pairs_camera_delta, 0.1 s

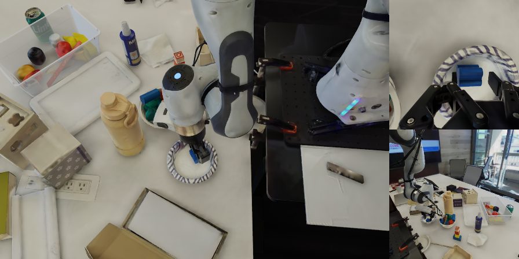R 8 68 953, 13 51 85, 47 72 -51, 54. Camera 921, 0 -46 -89

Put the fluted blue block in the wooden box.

position x=-3 y=+4 z=+4 rotation rx=-0.1 ry=-0.2 rz=-0.3 grip=-1
